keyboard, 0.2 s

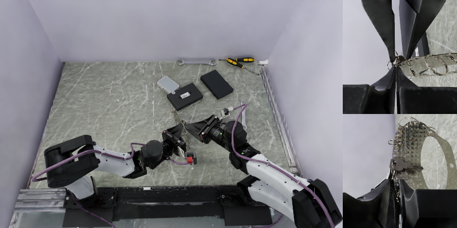R 88 782 414, -70 23 68, 28 96 -4, 15. L 54 784 412, 73 8 68, 15 95 -27, 1. Camera 957, 2 86 52, 100 -2 0

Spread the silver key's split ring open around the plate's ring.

R> d1 r1 w2 i1 q4 l3 z2 L> x1
